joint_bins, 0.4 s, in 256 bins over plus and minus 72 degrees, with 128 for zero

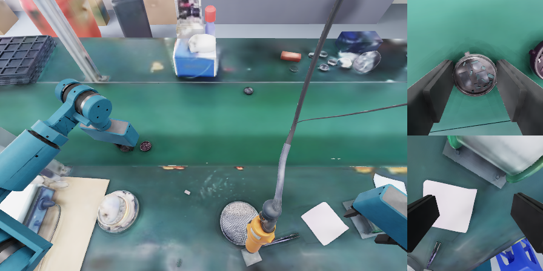R joints 131 -101 89 102 -13 -141 -136, 385 -424 71, 3 -1 -100, -72 -69 -2, 72. L joints -136 -98 124 -54 -17 92 -21, 643 259 13, 9 -1 -100, -19 -98 -1, 39. Camera 324 -31 617, 51 2 -86, 1 -100 -2

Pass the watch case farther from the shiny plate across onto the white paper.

143 117 149 114 132 129 147 255 126 126 128 118 128 139 124 113
